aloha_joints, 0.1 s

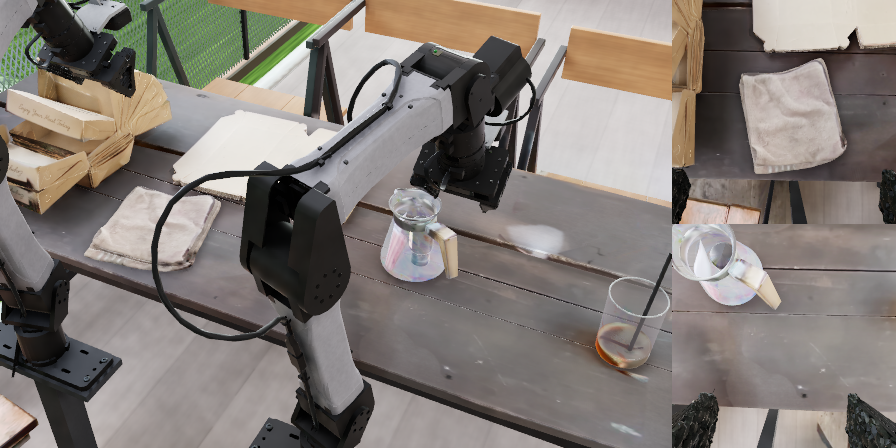R joints -19 77 91 -78 -10 -17, 284 -292 274, 45 4 -89, 1 -100 -4, 67. L joints 13 78 100 -84 6 11, 280 278 312, 48 1 -88, 0 -100 -1, 94. Camera -534 -495 877, 71 33 -62, 43 -90 0
[0.225, 1.354, 1.740, -1.460, 0.107, 0.198, 1.00, -0.328, 1.349, 1.580, -1.366, -0.178, -0.298, 0.71]

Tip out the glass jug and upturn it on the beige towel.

[0.225, 1.354, 1.740, -1.460, 0.107, 0.198, 1.00, -0.424, 1.347, 1.446, -1.206, -0.427, -0.557, 0.70]
